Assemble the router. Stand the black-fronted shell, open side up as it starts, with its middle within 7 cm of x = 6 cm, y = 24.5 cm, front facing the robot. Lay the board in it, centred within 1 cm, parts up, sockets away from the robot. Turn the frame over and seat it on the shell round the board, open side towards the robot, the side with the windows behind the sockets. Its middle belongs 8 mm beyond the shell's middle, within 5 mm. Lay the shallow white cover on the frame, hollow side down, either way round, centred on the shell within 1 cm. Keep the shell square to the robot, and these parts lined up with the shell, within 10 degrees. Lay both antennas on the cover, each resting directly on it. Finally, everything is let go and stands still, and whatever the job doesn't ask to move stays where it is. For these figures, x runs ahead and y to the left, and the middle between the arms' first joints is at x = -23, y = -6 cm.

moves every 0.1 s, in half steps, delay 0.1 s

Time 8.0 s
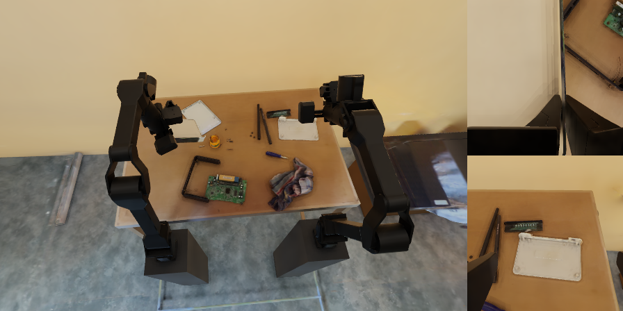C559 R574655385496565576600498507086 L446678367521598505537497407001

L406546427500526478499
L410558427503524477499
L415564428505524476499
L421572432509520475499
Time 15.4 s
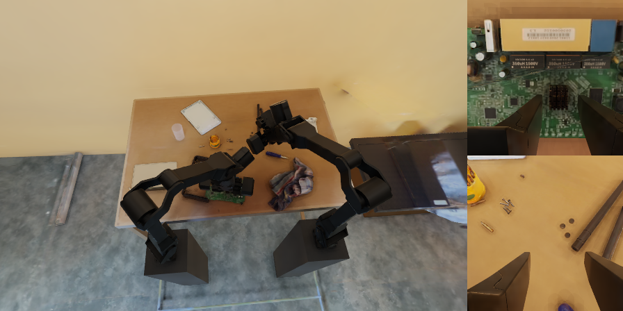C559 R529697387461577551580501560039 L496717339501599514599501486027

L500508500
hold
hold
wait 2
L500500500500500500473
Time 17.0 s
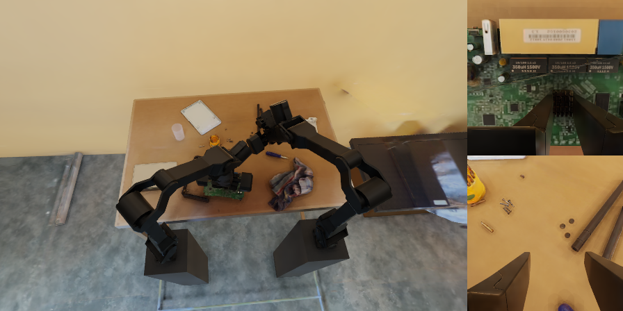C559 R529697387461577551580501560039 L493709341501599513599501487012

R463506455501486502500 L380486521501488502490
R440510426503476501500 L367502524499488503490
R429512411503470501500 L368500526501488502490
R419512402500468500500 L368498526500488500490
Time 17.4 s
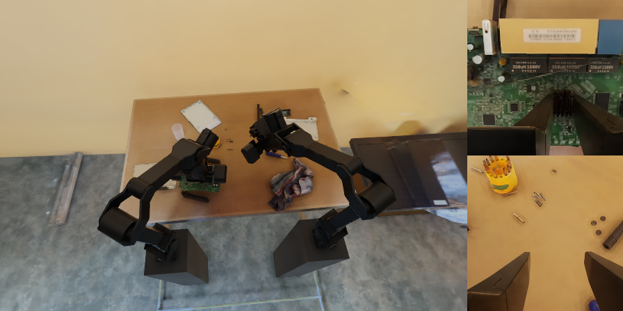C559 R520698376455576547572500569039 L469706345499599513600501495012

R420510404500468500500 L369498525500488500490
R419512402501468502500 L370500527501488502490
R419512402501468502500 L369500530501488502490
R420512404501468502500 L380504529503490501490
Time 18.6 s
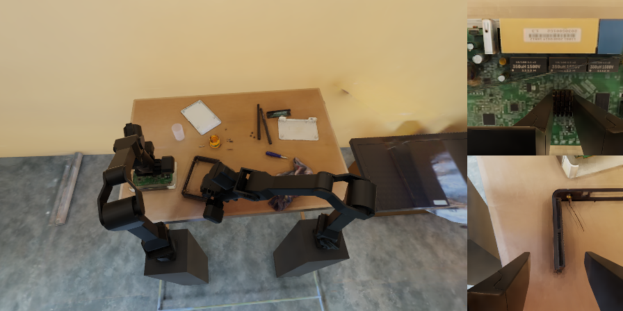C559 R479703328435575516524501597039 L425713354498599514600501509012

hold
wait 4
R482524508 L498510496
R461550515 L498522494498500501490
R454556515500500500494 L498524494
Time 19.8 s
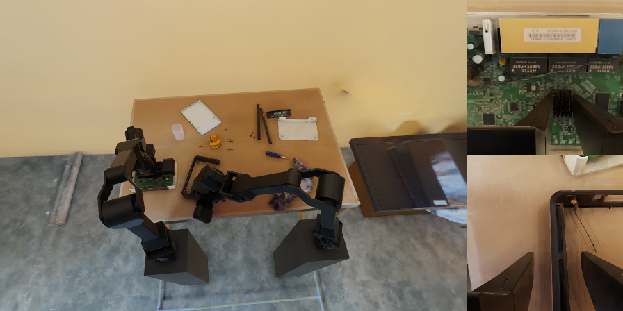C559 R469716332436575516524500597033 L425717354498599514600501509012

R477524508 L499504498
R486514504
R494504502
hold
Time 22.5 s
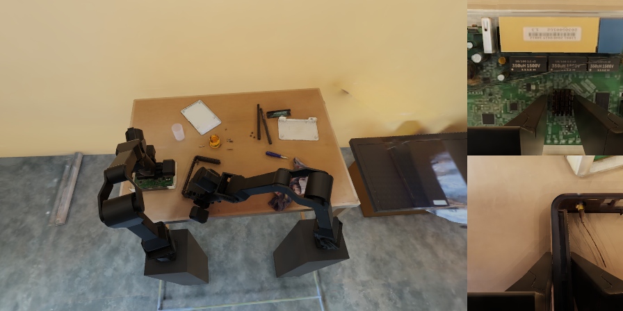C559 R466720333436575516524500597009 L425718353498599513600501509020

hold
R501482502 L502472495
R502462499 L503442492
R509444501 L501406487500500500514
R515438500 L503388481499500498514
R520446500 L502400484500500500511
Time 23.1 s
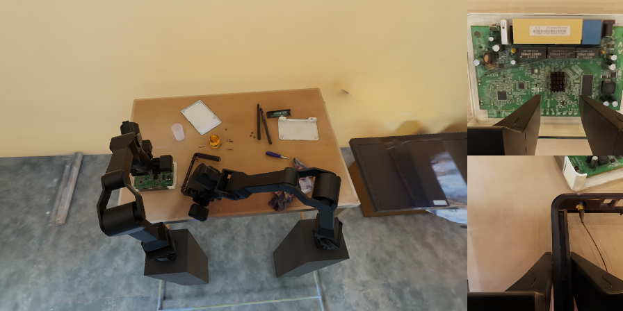C559 R467712333436575516524500597009 L425705352498599513600501509032

R520458500 L501424487
R513478501 L502460495
R504494500 L501486497
hold
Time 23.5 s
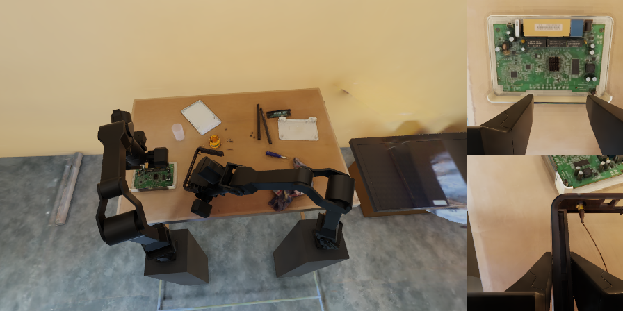C559 R469705333436575516525500597009 L425692350498599513600501509040

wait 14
R496482506494508507492 L495492498500492496500
R494466511488516512492 L491482495503482492500
R489438520479526522492 L484468494503472488500
R486420523474532526492 L483458490504464485500
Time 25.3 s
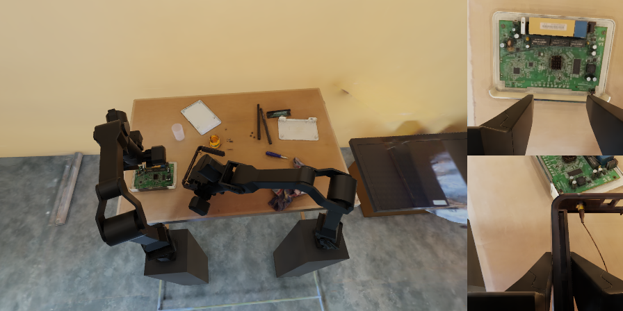C559 R468700334433572517531506595009 L424690349500599514599497517040

R481408532465542535492 L475444487507452480500
R478406535461546541492 L471438484509444475500
R475410539455548547492 L471434484510444472500
R474418541453546548492 L471436484509444475500
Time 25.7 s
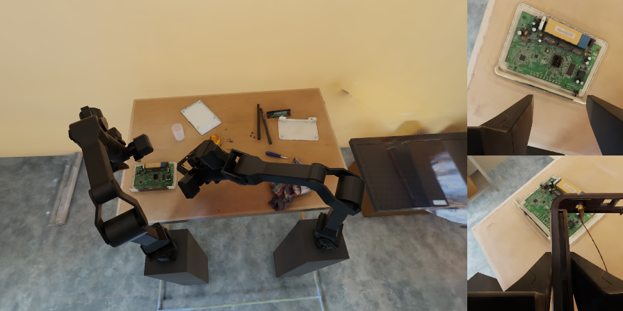C559 R464683340423560523552538577009 L419678347509598520586482549040

R472428542451542549492 L475448487506452478500
R475434543449538550492 L477456488506460482500
R474444541448534552492 L483468492505472487500
R475450543447532555492 L490476496504480490500
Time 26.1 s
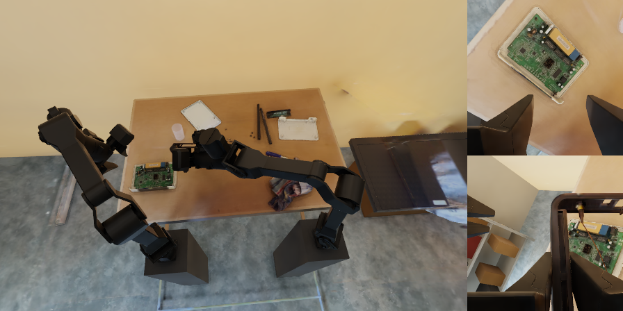C559 R457669348414541531551576541009 L414668344514595528563470572040

R473460544446526556492 L495490498502490495500
R473466544446522556492
R475478543446518558492
R474484541444516558492
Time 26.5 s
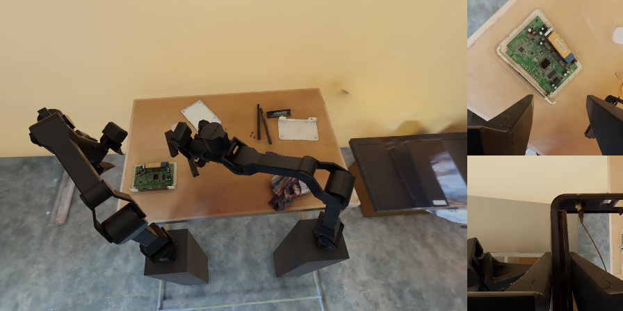C559 R451662357409519537521598499009 L413666343516594530556466576040

R475492543445510560492
R475498543445506560492
R475504543448502561492
R474512541448498561492
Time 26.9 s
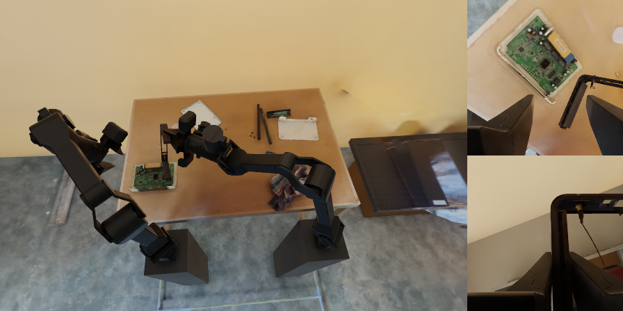C559 R445660366409497542480590462009 L413666343516594530556466576040

R476524541450492561492
R479530542450490561492
R482536534459488552492
R487534530467488545492
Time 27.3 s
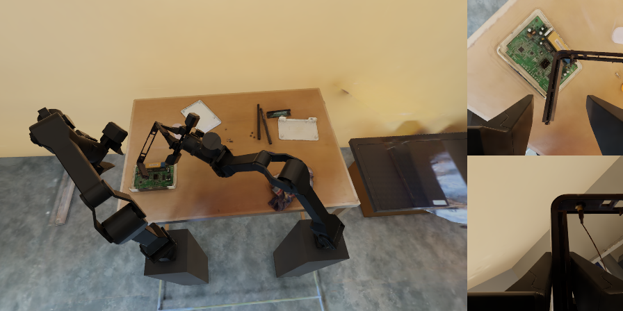C559 R441665374414475544450556434009 L413666343516594530556466576040

R491526519478490531492
R494518516483494522492
R497508508491498510492
hold
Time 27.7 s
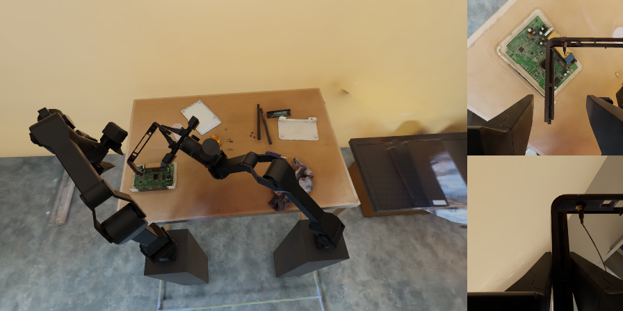C559 R439670378417465544445535424009 L413666343516594530556467576040

hold
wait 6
L510526504499502498495
L517552504497502499495
L521568504497502499490
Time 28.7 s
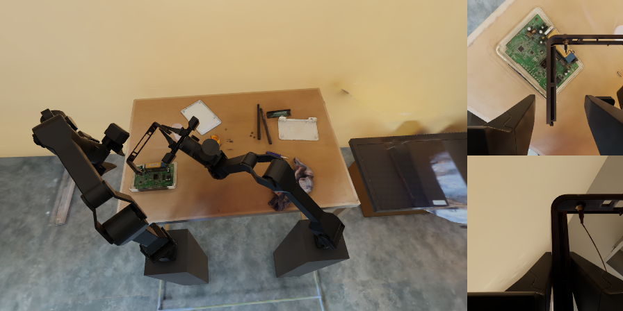C559 R439670378418465545444534424009 L414670343516594529557467575035

L520566507498500501495
L515556509500500500493
L507544512
L503522507500500500473
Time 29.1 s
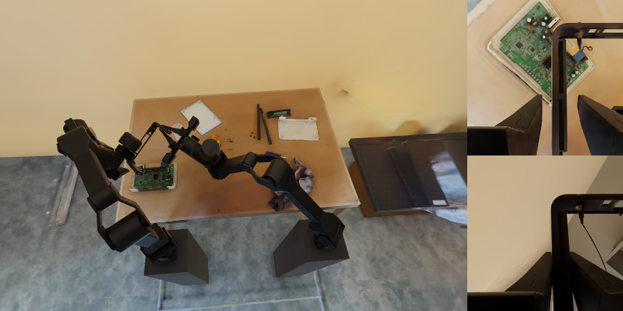C559 R439670378418465545444534424009 L417682345516595528557468575024

L503508503499500498479
L500500500500500500490
L502500499500500500491
L502500499499500498491
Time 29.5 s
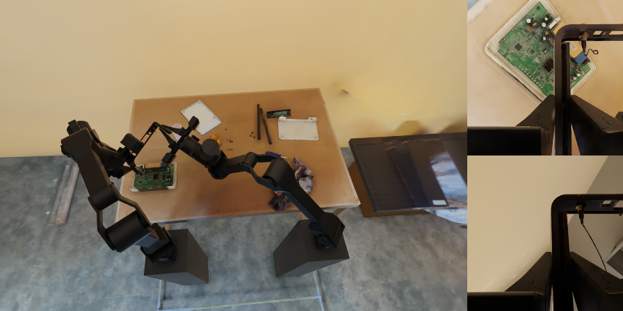C559 R439670378418465545444534424009 L418684345516595528557468575009

L502500499499500498491
hold
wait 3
R500500500500500500528
R500500500500500500528
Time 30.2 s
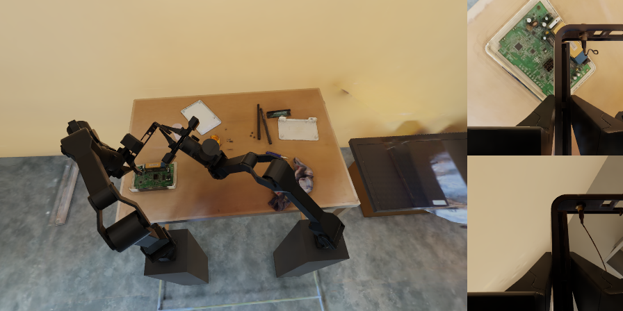C559 R439670378418465545444534424010 L418684345516595528557468575009

R500500500500500500524
hold
hold
hold
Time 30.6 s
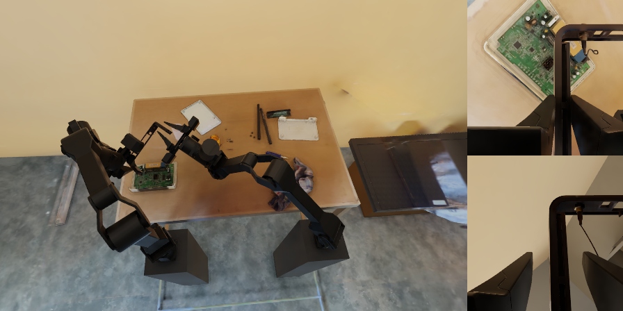C559 R439670378418465545444534424036 L418684345517594528557467575009

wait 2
R524520490
R545538479
R557542476509506492507 L493508503502508506491
R555536476517512484507 L487516505507514510491
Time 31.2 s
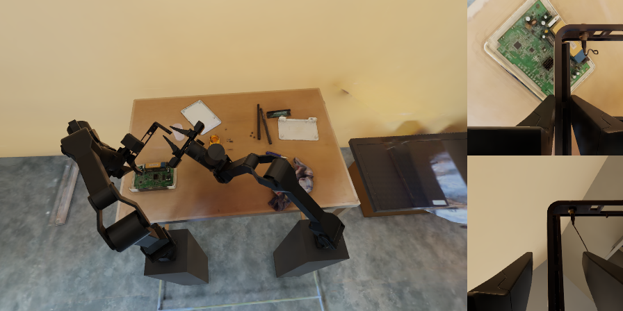C559 R445675376418465545444534425037 L418684345516595528558468575009

R546516476531522471500 L480530509512526517491
R541508478540528461500 L472538512514534522491
R542502476549532451500 L463548516515544530491
R547504478552534448500 L460556517518550536491
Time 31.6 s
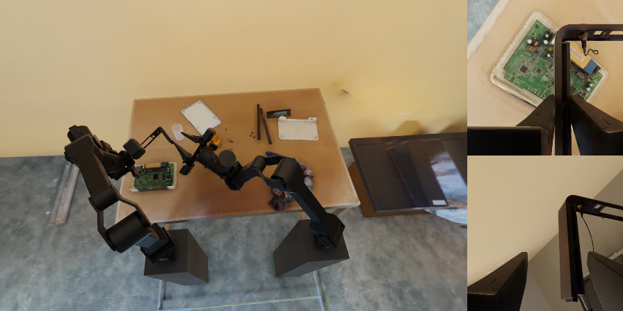C559 R454678371418472549445562444043 L413690347511594534575470559009

R550506479554532442500 L456558519515552539491
R549502477554530442500 L454556520513550540491
R549508477553526440500 L460548517510542535491
R549510477552524439500 L463540516508534529491
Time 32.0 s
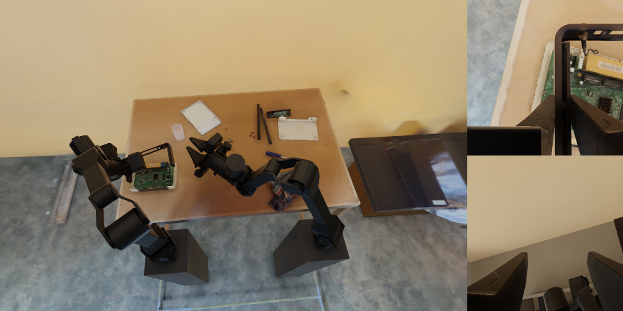C559 R464679366419484557469594484043 L404701351500591542596487526009

R547514478553522436500 L474528511505526522491
R548512480553520436500 L483522507504518516491
R549514481551518437500 L491512504503508507491
R546516480549516436500 L498504501
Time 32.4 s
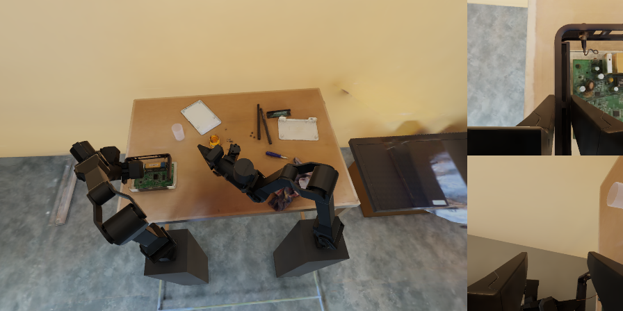C559 R473682362423495563513597523043 L399706353495588547600500510009

R540518483540512446500
R536516487534508453500
R525512493524506466500
R517510495518504475500
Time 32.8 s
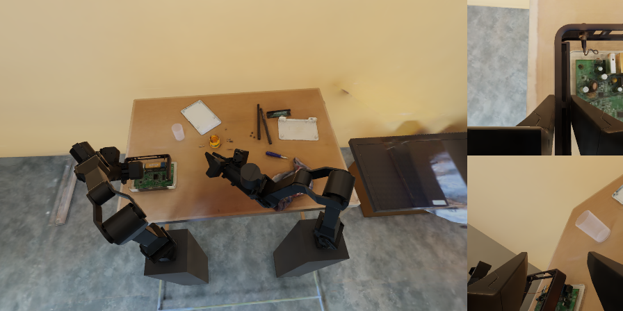C559 R481685359427504568547576545043 L399707353495588547600501509009

R510506498509504490500
R504502500
hold
hold
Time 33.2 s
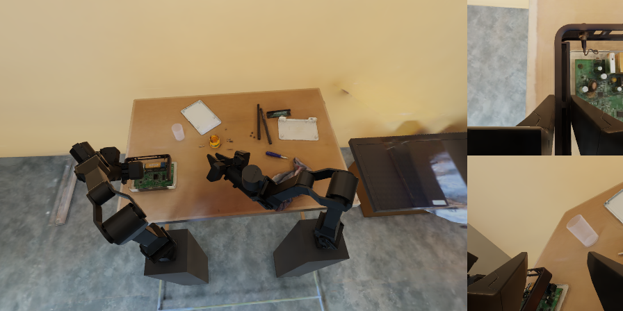C559 R483686359428505570553569549043 L399707353495588547600500509009

hold
L509514501498500496491
L517526499499500494491
L514530498
L506526499
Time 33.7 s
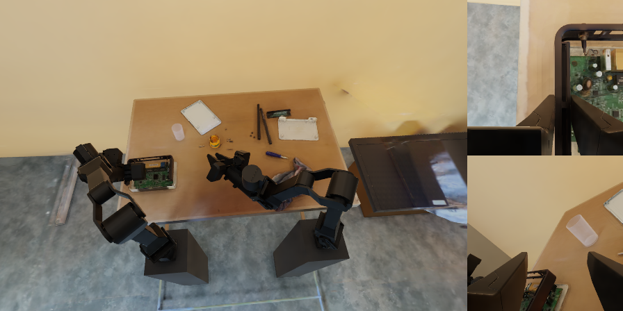C559 R483686359428505570553569549043 L402710353498588547600498509009

L501524502
L498526501
L500518500
L502506499
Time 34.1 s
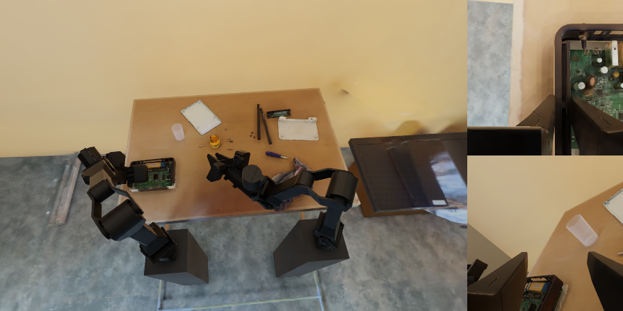C559 R483686359428505570553569549043 L402715353498588547600497509009

L504502498
L504498500
hold
hold
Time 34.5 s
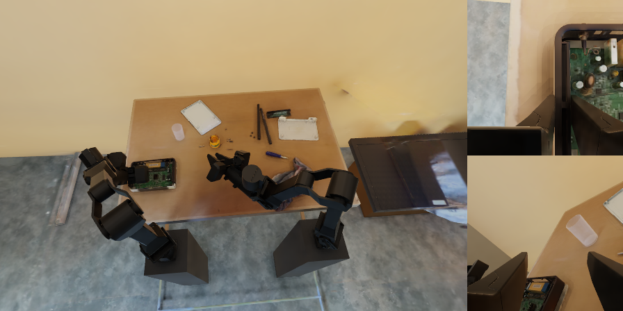C559 R483686359428505570553569549043 L403715353498588547600497509009

L500502500500500504491
L498500501501500506491
hold
L500502500
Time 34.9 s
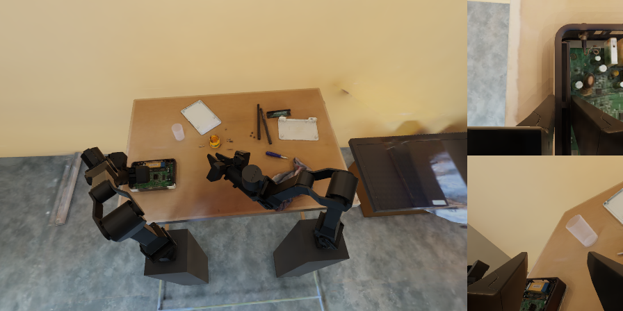C559 R483686359428505570553569549043 L403715353496588547600499509009

hold
hold
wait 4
L502502499500500500514
L499500498498500501508
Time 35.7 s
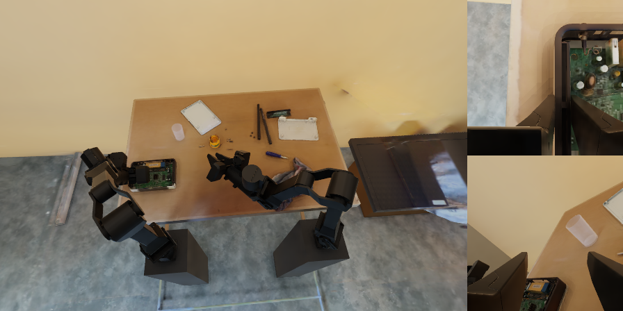C559 R483686359428505570553569549043 L402715353496588547600500509009

L500500500500500500508
L498500501500500500495
hold
hold
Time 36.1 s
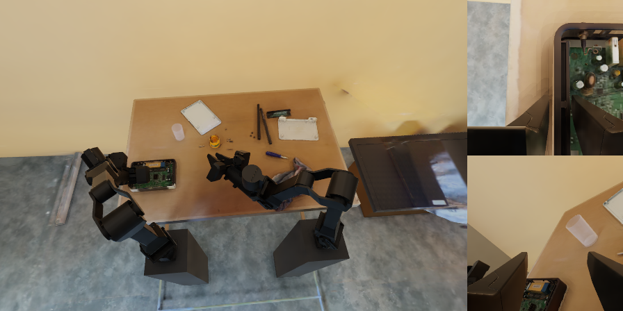C559 R483686359428505570553569549043 L403715353496588547600500509017

hold
hold
L502480499
L501462497
L519446494496500500505
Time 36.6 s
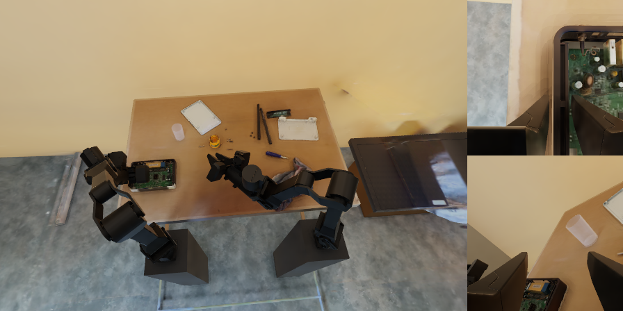C559 R483686359428505570553569549043 L403713353496588546600500509017

L534436494490500498505
L553424491484500498513
L563418490480500498509
L567416489480500498513
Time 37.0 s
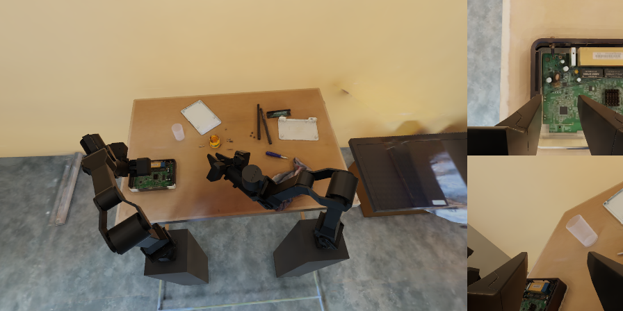C559 R483686359428505570553569549043 L410699352497592539600500509030

L563416490481500497507
L551434491486500497509
L538450492488500498500
L518478497494498501500
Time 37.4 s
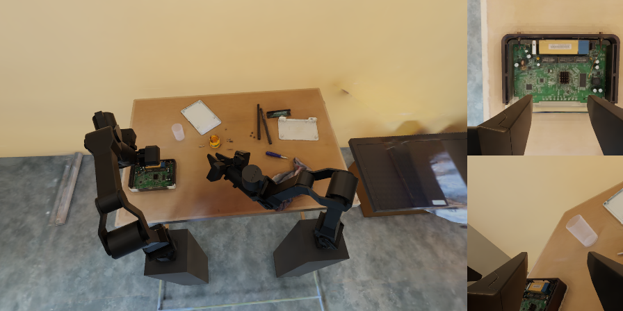C559 R483686359428505570553569549043 L421684351498596528600500508042

L506492498
hold
hold
hold
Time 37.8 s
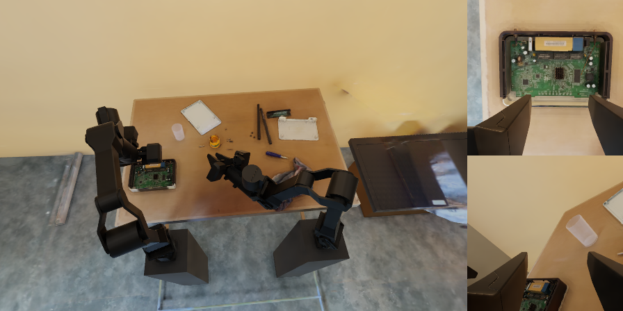C559 R483686359428505570553569549043 L423682350497597526600501509043

hold
L518504523500512500500
L539510544500522500500
L562516574502534499500
L575520590502542499500
L582520600503546501500
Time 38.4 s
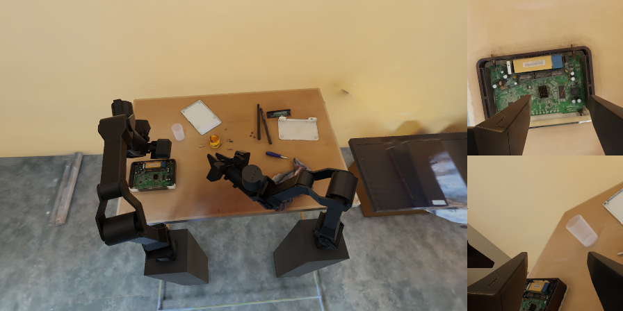C559 R483686359428505570553569549043 L431685361502597526600500492043

L582518600503546501500
L582518600503546501500
L584518599503546501500
L582520600503546501500
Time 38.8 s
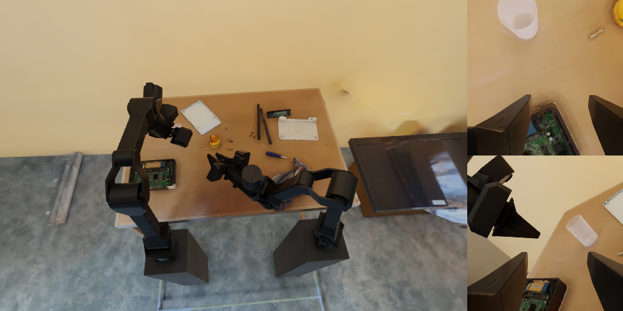C559 R483686359428505570553569549043 L448689381510596526592501460043

L582520600504546500500
L580512596504546500500
L578506595503544501500
L563500575502536499500
